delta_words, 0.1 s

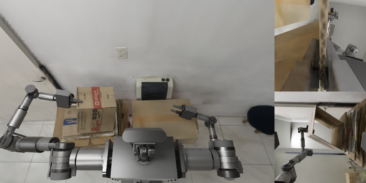R 264 1124 512, -95 -3 32, -3 100 2, 80. L -417 992 506, 95 30 -4, 31 -94 15, 2. Camera 1438, -1 86 51, 100 2 0

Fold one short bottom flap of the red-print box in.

R left 3 up 1 away 1 ccw 1 tipleft 1 L right 42 up 65 away 19 tipaway 2 cw 8 tipleft 4 close 2
